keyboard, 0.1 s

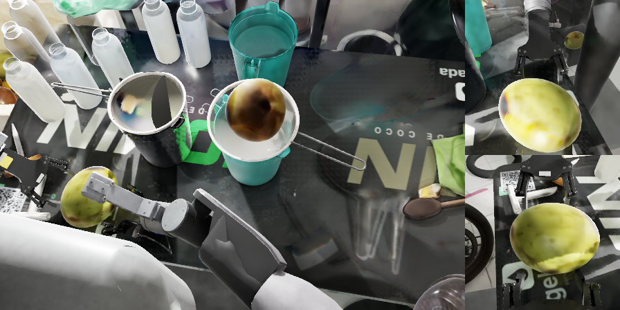R -295 807 258, -72 63 30, 38 -1 92, 70. L -426 806 307, 71 64 -29, -39 1 -92, 70. Camera 864, -5 90 42, 100 6 0

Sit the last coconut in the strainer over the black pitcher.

R> a4 f4 w1 x1 L> d3 f5 s2 x1
